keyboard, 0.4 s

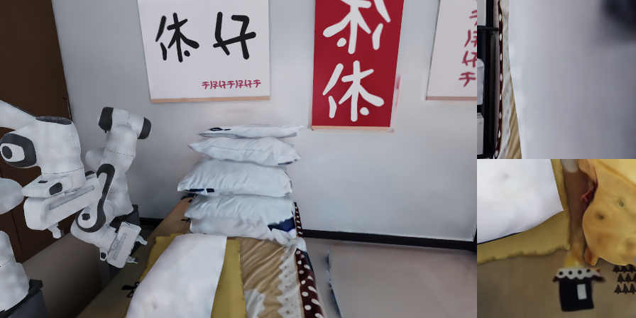R -453 331 573, 0 100 -2, -15 -2 -99, 78. L -417 627 856, 89 45 -1, -45 89 1, 77. Camera 801, 0 25 97, 100 0 0

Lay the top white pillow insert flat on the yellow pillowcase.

esc
